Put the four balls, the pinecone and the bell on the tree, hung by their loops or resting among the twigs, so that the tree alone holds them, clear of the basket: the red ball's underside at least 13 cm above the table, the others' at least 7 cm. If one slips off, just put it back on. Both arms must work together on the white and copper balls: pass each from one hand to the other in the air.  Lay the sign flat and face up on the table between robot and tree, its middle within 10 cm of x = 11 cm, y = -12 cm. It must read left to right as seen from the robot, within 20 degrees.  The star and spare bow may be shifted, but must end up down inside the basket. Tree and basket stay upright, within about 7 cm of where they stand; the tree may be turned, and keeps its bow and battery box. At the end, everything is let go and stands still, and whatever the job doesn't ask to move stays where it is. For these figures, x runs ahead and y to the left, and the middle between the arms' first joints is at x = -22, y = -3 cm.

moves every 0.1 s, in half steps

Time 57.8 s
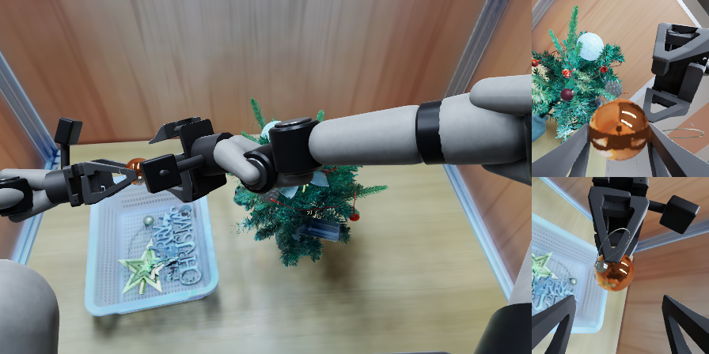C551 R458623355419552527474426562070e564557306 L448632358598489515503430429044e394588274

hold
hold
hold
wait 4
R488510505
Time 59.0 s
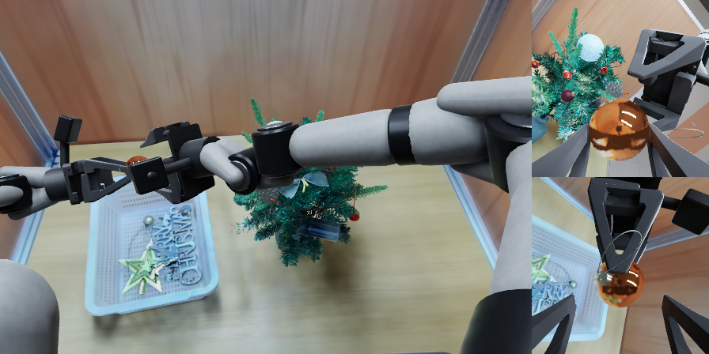C551 R452629358419553527474427563070e558562311 L448632358598490515504430428044e394588274

R457524510
R468514508
R478510505
R488504503502500502466
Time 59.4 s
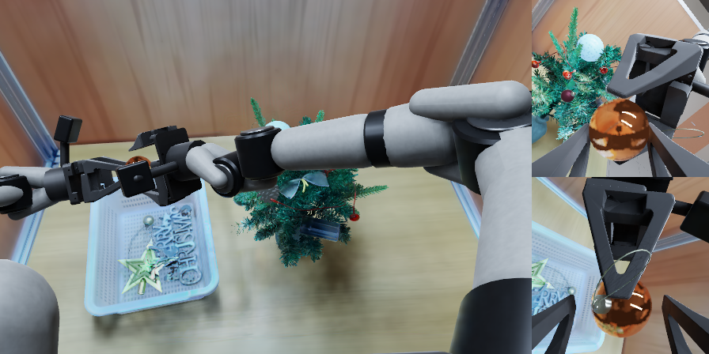C551 R447632359419553526473427563070e554565314 L448632358598490515504430428044e394588274

R494500504502502502466
R496498504502502500478
R496498502502500500492
R496498502502500500492e504508502
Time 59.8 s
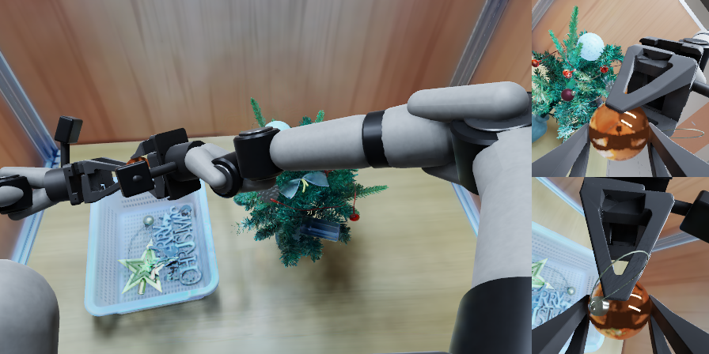C551 R447633360419553527474427564045e554566314 L448632358598490515504430428044e394588274

R496498502502500502492e504508502
hold
hold
hold
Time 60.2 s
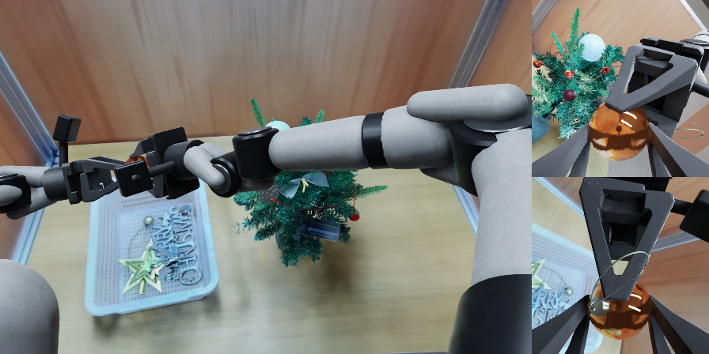C551 R446632360419552527474427563045e554566314 L448632358598491516505431428044e394587274

L500500498500500500518
L500500498500500498518
L490502497500500498515
L480504497
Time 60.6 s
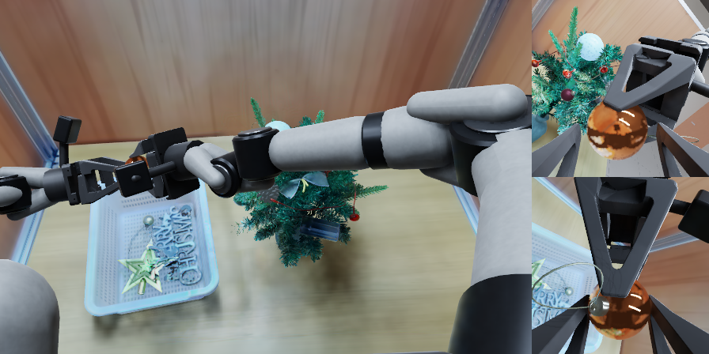C551 R446632360419552527474427563045e555566314 L448632358598490515503430428061e394588274

R508496496 L470516496508504506500
R516490495 L464526496513506515500
R556472501500502494490 L482530501529516530500
R592456509499502490490 L504534502538526540500
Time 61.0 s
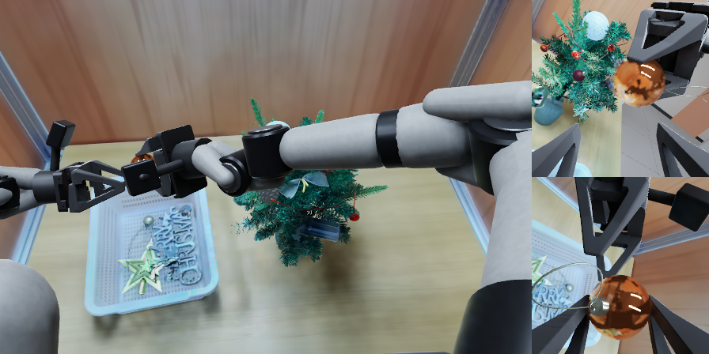C551 R452629359420553527473427562045e559563311 L443639356600504506507440420061e394589275

R619448518497502486490 L516536507544528544500
R627450521495504484490 L513532513546528544500
R627450515495504484490 L505538514546528544484
R625446515497504486490e566462425 L501542516544530542484
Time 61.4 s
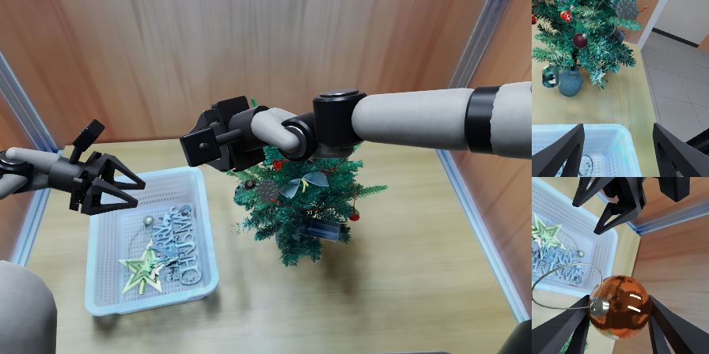C551 R476619363426561527467431564045e571552298 L446647357593535490502469405049e396590279

R623448514497502486490e562472427 L493548518544530542490
R623448514495502488490 L489550521544530542500
R627456517493498484490 L485550523544532542500
R631454523491496482490 L485552525544532540500
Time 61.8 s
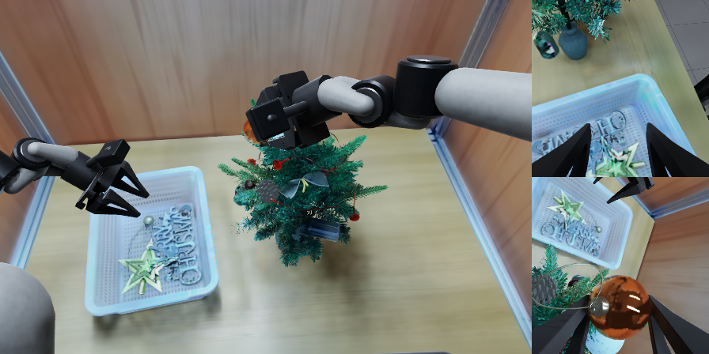C551 R500611365432570522458438567045e580547287 L444659359574565485483496401044e398592283

R629466527487494479490 L482552529544532540500
R621478522485490479490 L480554529542534540500
R613512530481494475490 L480554533542534540500
R610544538478498469490 L480554537544534538500
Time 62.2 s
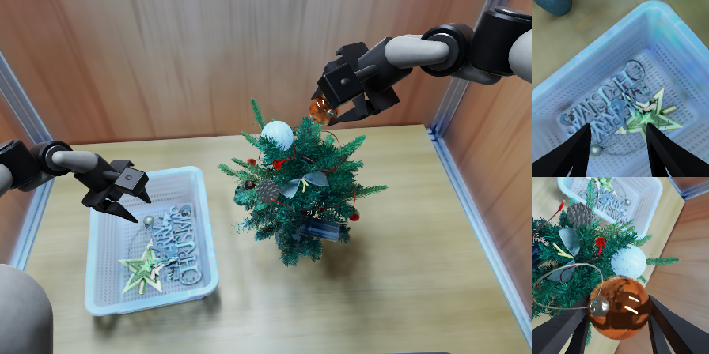C551 R522607370442580514447450569045e582547284 L440670363552585490461513409044e400594286

R572572536467494476490 L478556539542534538500
R530580532463490486490e475570587 L476560537542534538500
R499586524458488496490e467582590 L476560537540534536500
R491590516458488500490 L480566533538534536500
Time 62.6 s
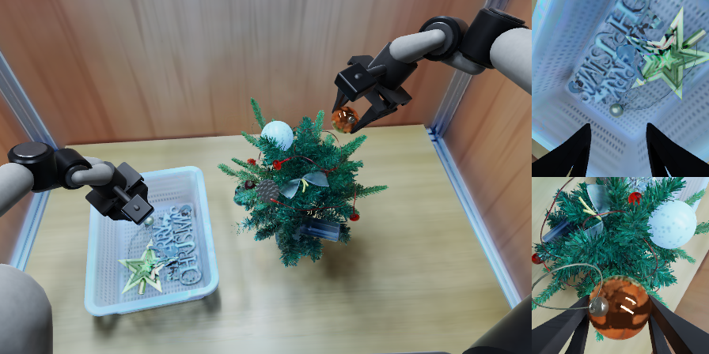C551 R534623379453588489439477576045e577559300 L433683372521597512432523430044e403599288

R490568507474494503490 L486566533538534536500
R486542499490496503490 L488566531538536536500
R492512498 L488562529536534534500
L490558530536534534500
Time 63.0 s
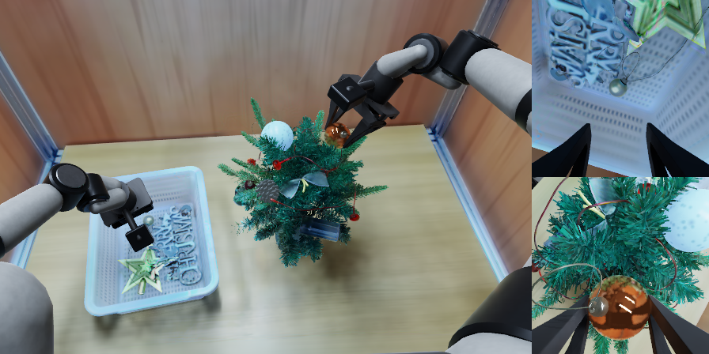C551 R532631379452586481438482576045e574566306 L428695379500594535412517455044e406605289

R500496502 L494560530521520519500
R502496502 L499566528506506502500
L497548522
L505526512
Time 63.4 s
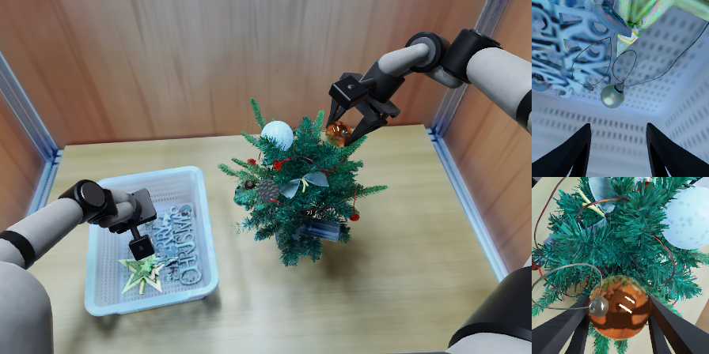C551 R532630379452586481438482576045e574566306 L427706383497591540409514461044e412612293

L508510504
L504504502
L496502500
L494502500
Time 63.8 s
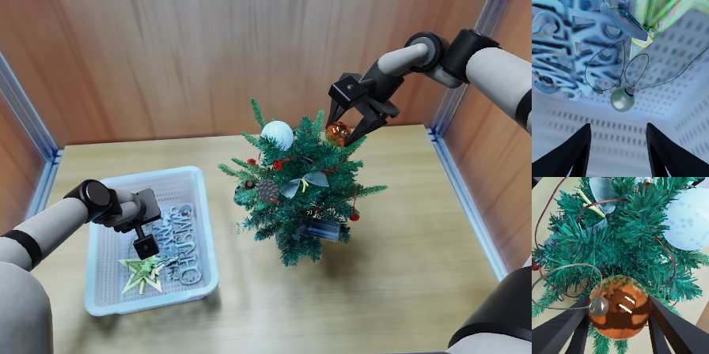C551 R532630379452586481437482576045e574566306 L429706384498591541409515462044e413613293

L492502498
hold
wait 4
R502512502 L498510506
R504524504 L497520512
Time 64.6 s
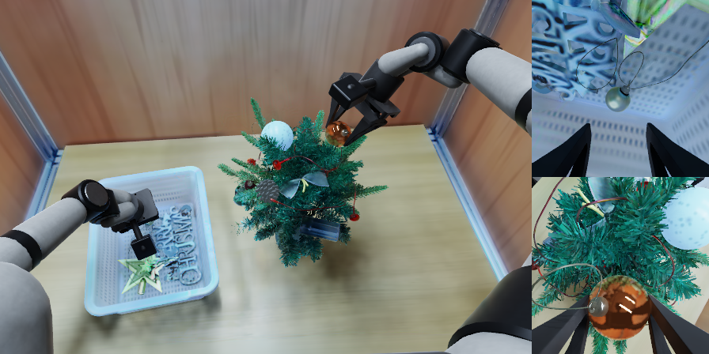C551 R532630379452586481437482576045e574567306 L428707384498591541409515462044e414613294

R506534504 L499534516
R504538502 L509538518
R500532502 L511534519
R498526502 L513526517
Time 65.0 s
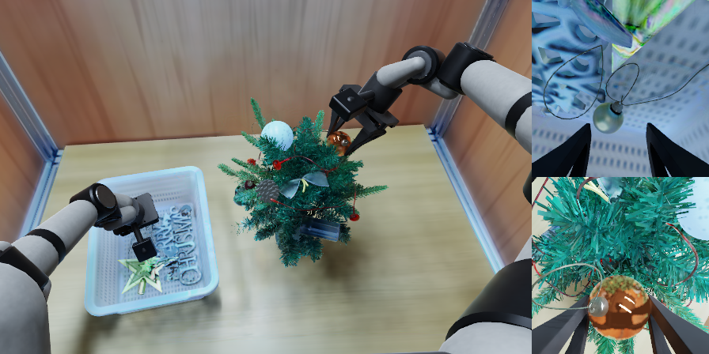C551 R533637380453586480437483576045e573570308 L426715387498592540409515461044e423616300

R498518504 L513522515
R498512504 L513520517
R498506504502502500514 L511512515
R498504502502502500514 L518508509
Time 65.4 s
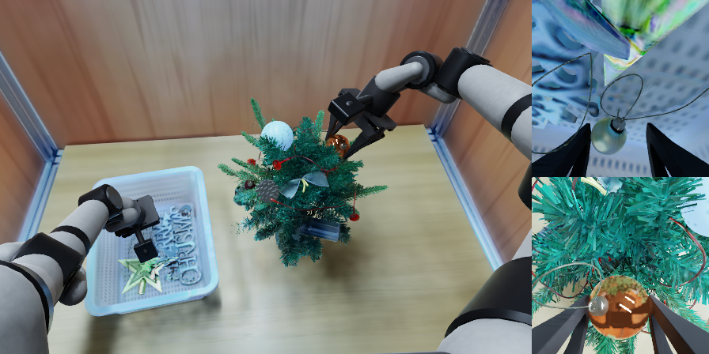C551 R533639380453586480437483576051e572571309 L425718389497592540409515461044e432618305

R500504500502500500512 L516504507500502498474
R500502500 L510506501500500500474
L508508494498500500485
L506506496500500500493
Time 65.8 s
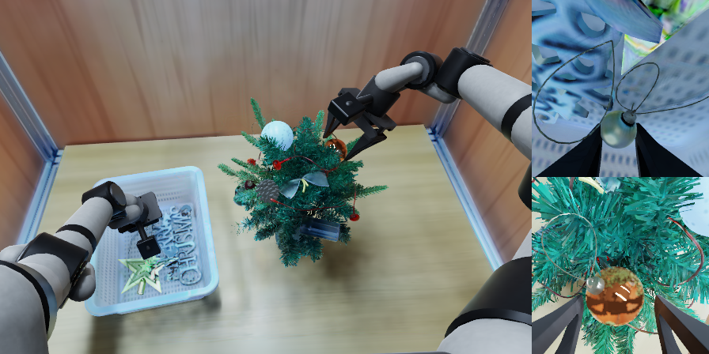C551 R533639380452586481437482576057e572571309 L427718391498591541409515462026e433619305

L504506496500500500493
L504508494498500500493
L502506494
L504506494
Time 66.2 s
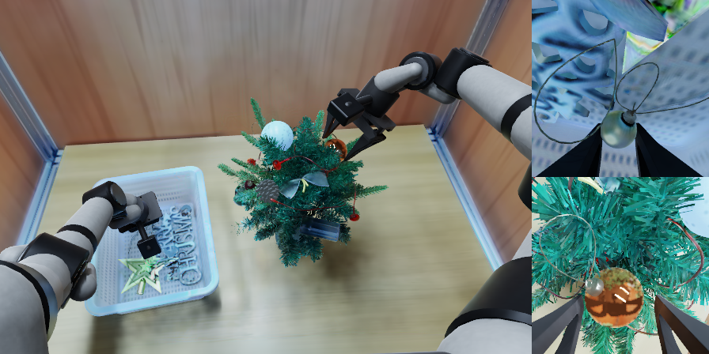C551 R533639380452586481437482576057e572571309 L427718391498591541409516461026e433619305

L502506494
L500506496
L502506496
L502506494
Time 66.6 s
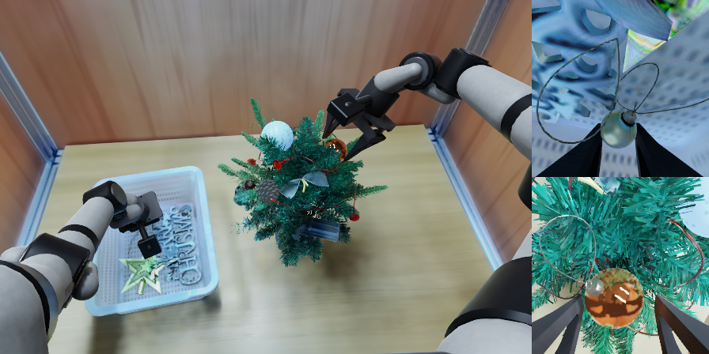C551 R533639380452586481437482576057e572571309 L427718391498591541409516461026e434619305

L500504494
L500504494
L500506494
L500504496
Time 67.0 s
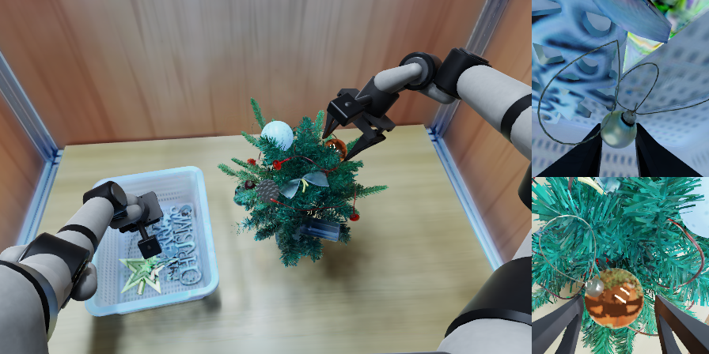C551 R533639380452586481437482576057e572571309 L427718391498591541409516462026e434619305

L500504496
R506482498 L498500494
R510466497 L496496494
R518446495 L484482491
R520436493 L474470493
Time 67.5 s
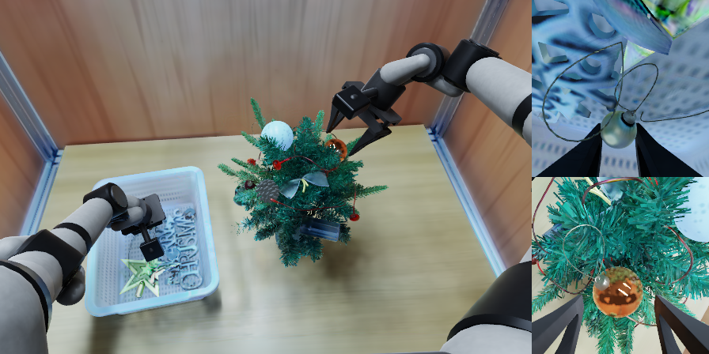C551 R534633379452586481437481575057e575567305 L429718388501592539409517463026e431616305

R521442475510504499500 L462456500502496504490
R520450457522506499500 L455446510506496506490
R523452445534508502500 L463438518508498504490
R531450446538512500500 L469438516506498502490
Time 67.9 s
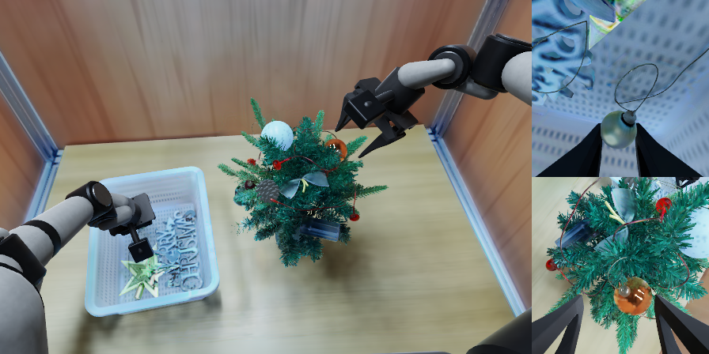C551 R536625369452587496439469573057e583556292 L424712385500592538409516461026e421611301

R540456422528510497500 L471444511
R547456406516506497500 L474446509
R568480431504516498500 L492434498498492498490
R582504462496526500500 L511422489490484493490
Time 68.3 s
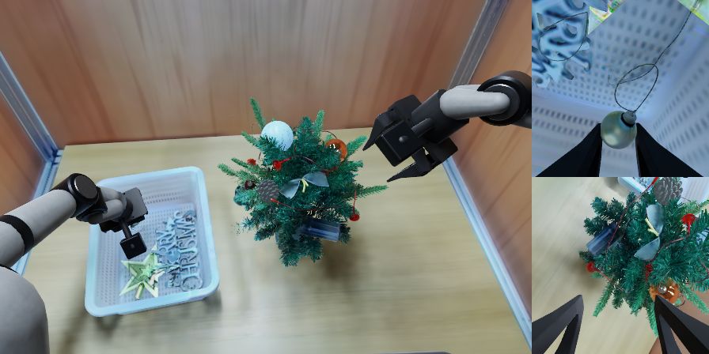C551 R546620354453588507444464575057e589548273 L424704382500594534411516457026e414605297

R584524506490518503500 L535408480481478485490
R574526538489506509500 L550402471475472481490
R569528560489500511500 L562396457471468478490e459446472
R561534555487498513500 L567396453469464478490e463448472
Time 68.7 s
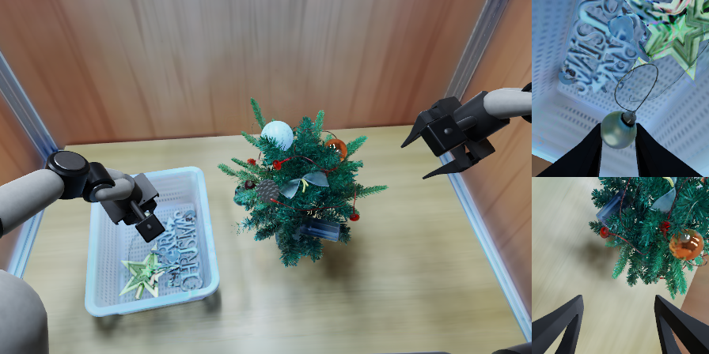C551 R562625361449586505450465579057e590554278 L437688372511598515425518436026e406596292

R548532543489498509500 L567396449467462478490
R529526526492500506500 L567392449467462478490
R505510510 L577392448465460476490
R500498508 L579394450465458476490
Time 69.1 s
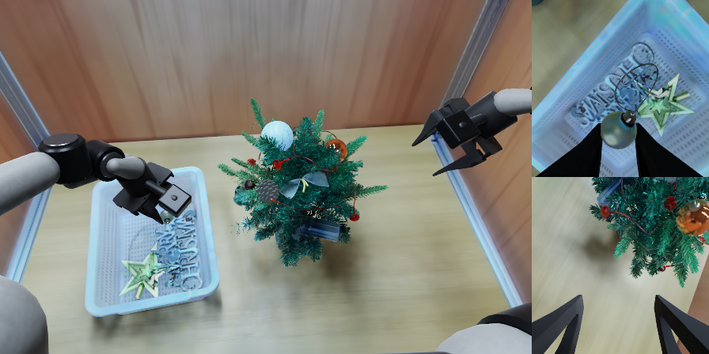C551 R568629365446584501451468581057e589560287 L453669360528596494450509414026e402587288

R500496502 L583400452465458478490
R500494504 L589402453463458478490
R500494504 L588414463467462482490
R500494504 L581426474471468484490
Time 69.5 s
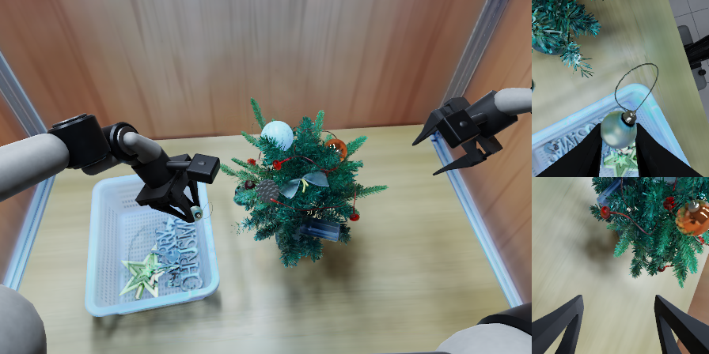C551 R568629366446584501451468581057e589560287 L471653350546586480478490403026e402581287

R500496502 L554458497486482493490
L537482512
L515490519
L505488514
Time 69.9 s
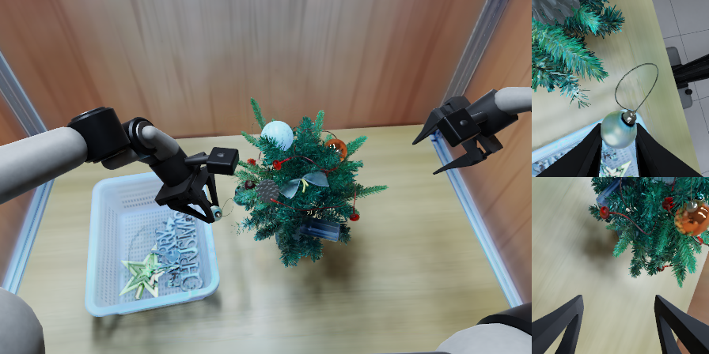C551 R568628366446584501451467581057e589560287 L478651349550584477480485403026e403582290

L495490516
L493490516
L493490516
L493490514
L495490510
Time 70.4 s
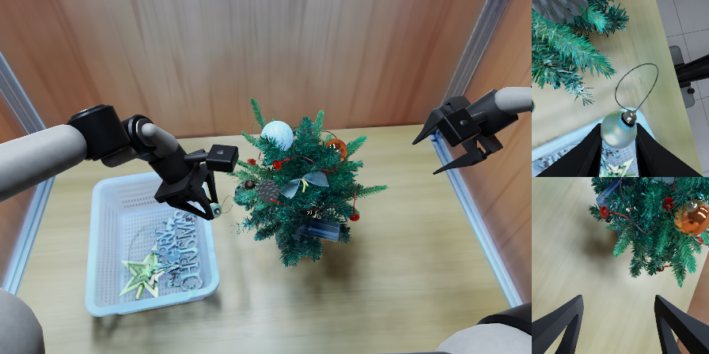C551 R568628366446584501451467581057e589560287 L478650350549584479481486403026e403581290

L498494506
hold
hold
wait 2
L504506502
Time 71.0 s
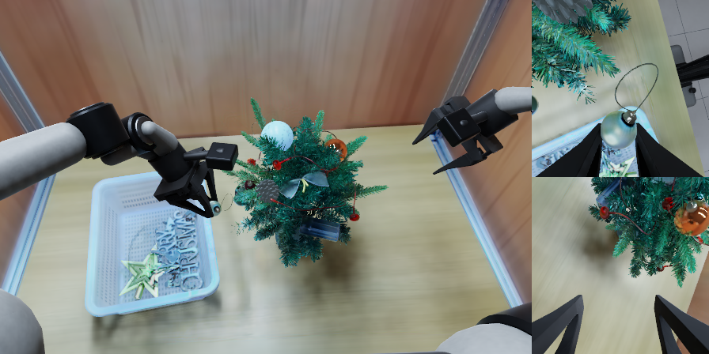C551 R568628366446584501451467581057e589560287 L478650351549585480482487403026e404581290

L510510507
L521514513
L529516520
L533516522
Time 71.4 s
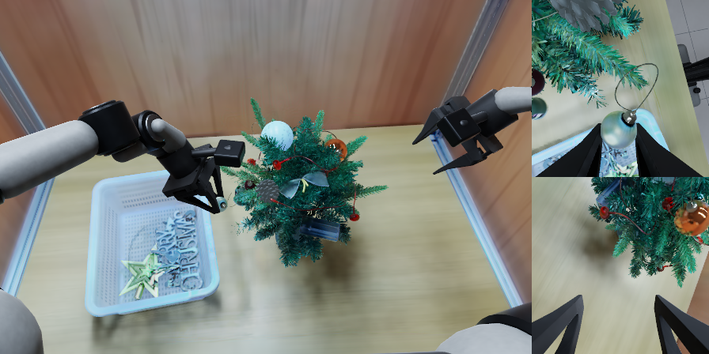C551 R568628366446584501451467581057e589560287 L481651355549585481482488402026e406583293

L533518520
L529520516
L524520509
L512518503
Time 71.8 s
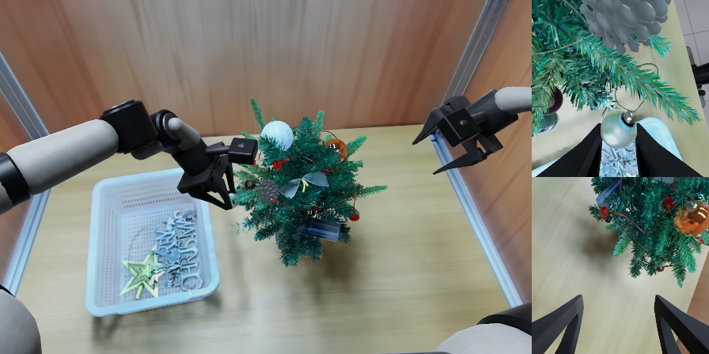C551 R568628366446584501451467581057e589560287 L485654358549585481482489402026e410587297

L502514498
L500510496496502498520
L500508496496502498520
L502506494498502498516
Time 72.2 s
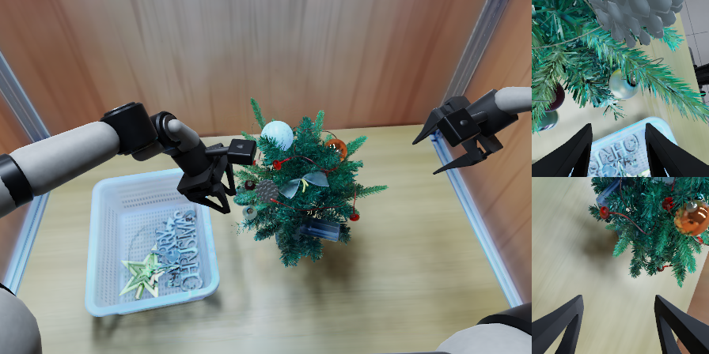C551 R568628366446584501451467581057e589560287 L485656359549585481483488402042e410588298

L504504492
L506502492
L506502492
L504502494
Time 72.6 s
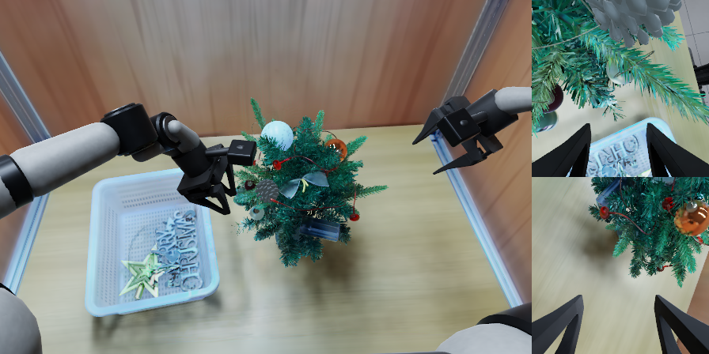C551 R568628366446584501451467581057e589560287 L485656359549585481483488402044e410588297

L504502494
L502500496
hold
hold
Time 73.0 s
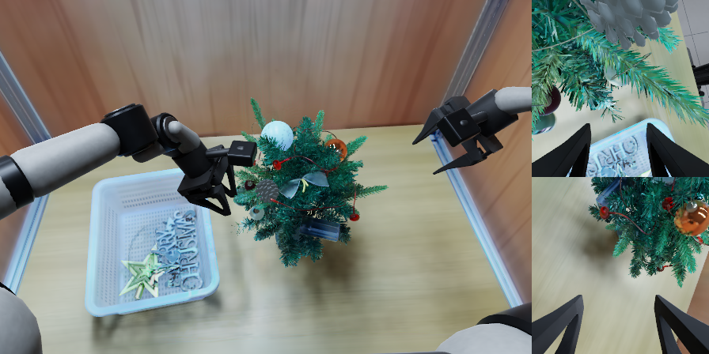C551 R568628366446584501451467581057e589560287 L485656358549585480482488402044e410588297

hold
L488488501
L476478503
L459466510
L451456513
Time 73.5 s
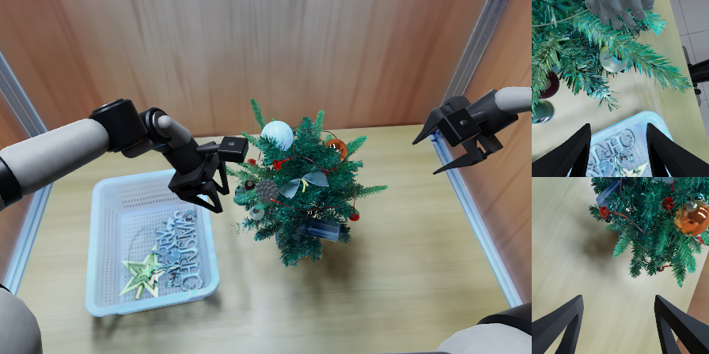C551 R568628366446584501451467581057e589560287 L480653359549584479482487403044e408586296

L443486511504500506500
L437520509505502510500
L425566508509502516484
L414600506511502523484
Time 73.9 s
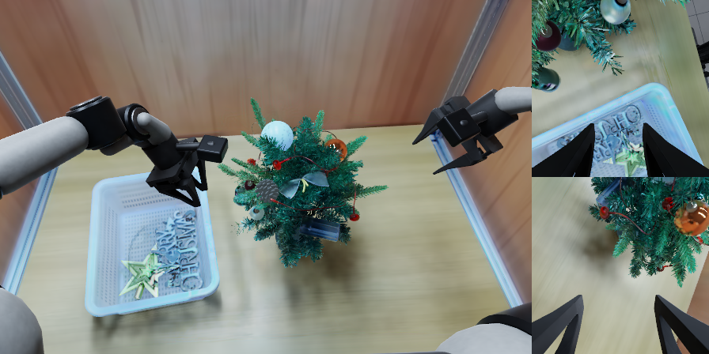C551 R568628366446584501451467581057e589560287 L469657361542589483479491403032e406585293

L410618503511500523490
L416612506513502521500
L415608510513502521500
L415608508513502523500
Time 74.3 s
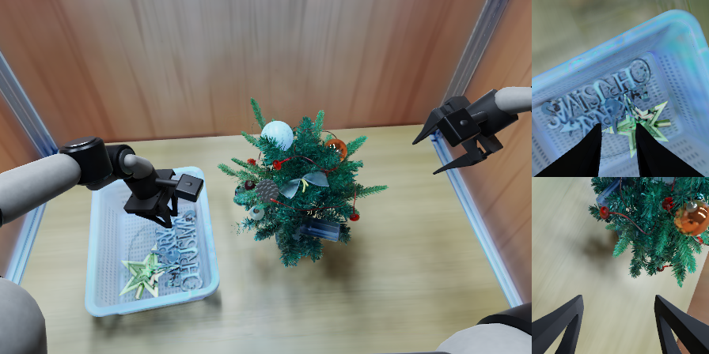C551 R568628366446584501451467581057e589560287 L451679362527596490478496403027e406592292

L422608506513502523500
L432606504513504521500
L456594502509504513500
L478584499506502506500
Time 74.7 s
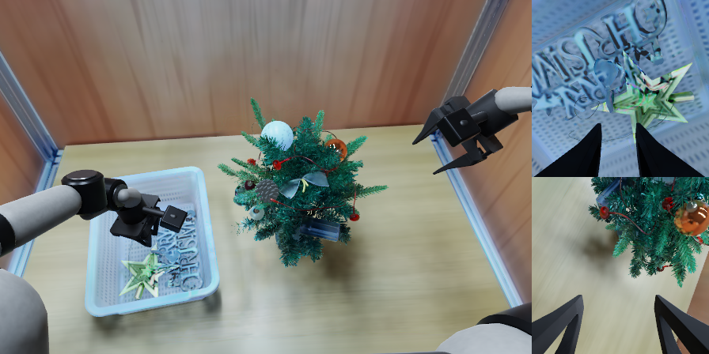C551 R568628366446584501451467581057e589560287 L439697363514599495476499403027e408599292

L500556502
L506532506
L504510508
L497502510
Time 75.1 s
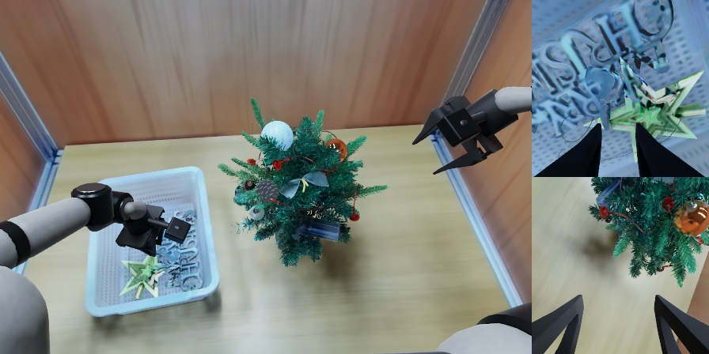C551 R568628366446584501451467581057e589560287 L439706362514599495475499403027e410604293

L495498510
L493498510
L493498510
L493498510
L498498506
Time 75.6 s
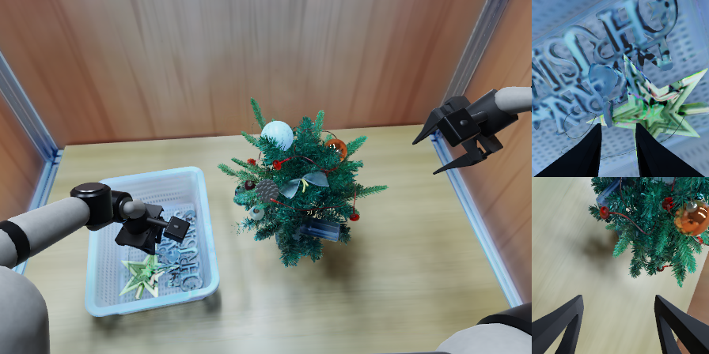C551 R568628366446584501451467581057e589560287 L439706363514599496475500403027e410604294

hold
hold
L500514508
L501530512500496500500
L507544510
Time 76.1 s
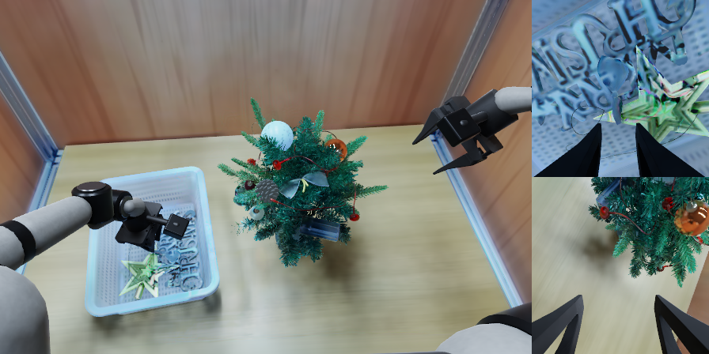C551 R568628366446584501451467581057e589560287 L438709366513599498477501403027e413606295

L516554505
L516550501
L516544497
L512532495
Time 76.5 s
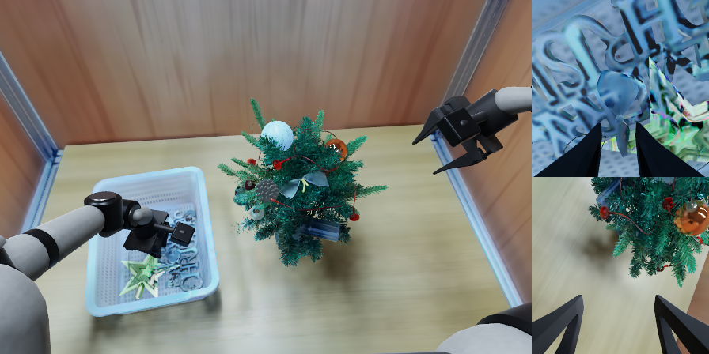C551 R568628366446584501451467581057e589560287 L440717366513599497477501403027e418612297

L506522496
L504510498500500500473
L502504498500498500473
L502504496498500500486
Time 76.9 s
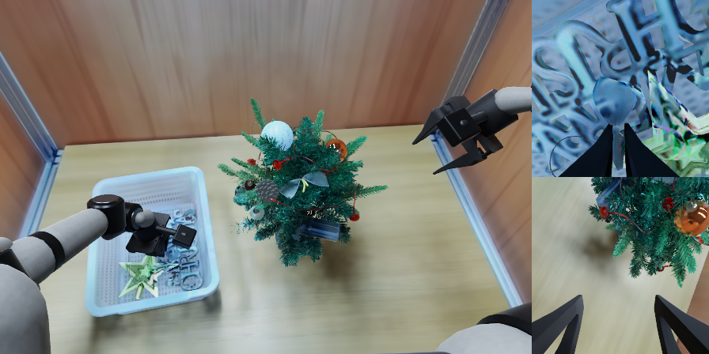C551 R568628366446584501451467581057e589560287 L440719366514599498477501403008e420614298

L502502496498500500492
L502504496498500500493
L500504494498500500493
L500504496
L500504496
L500502496
L500502496
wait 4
L494486494
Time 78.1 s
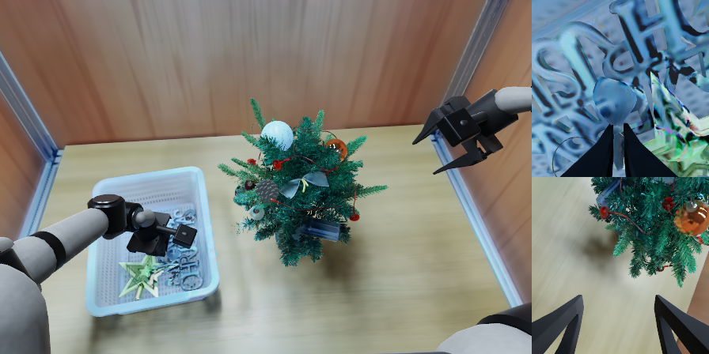C551 R568628366446584501451467581057e589560287 L441719366514599497477501403007e419613297

L491470489
L477458483500498504493
L465450486502494506493
L451460479501490512493
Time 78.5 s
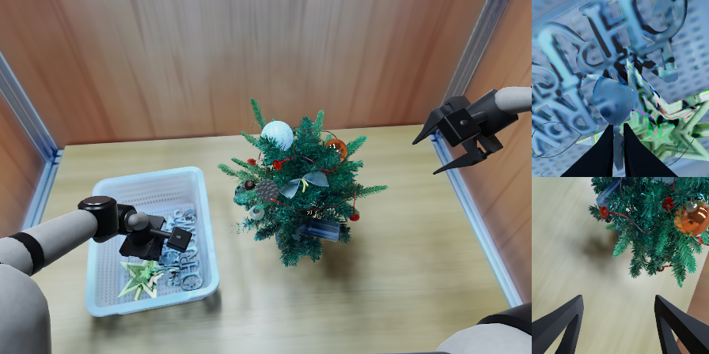C551 R568628366446584501451467581057e589560287 L439715361514599496477499403007e413610294

L442478467499488516493
L444490461499488518493
L450494465501488518493
L469502486503492510493
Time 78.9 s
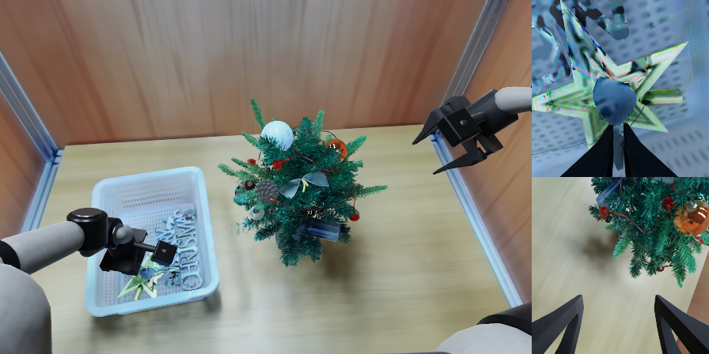C551 R568628366446584501451467581057e589560287 L428714351501600493486494401007e408605290

L484508503504496502493
L493510510
L500510508
L503504510504500500519
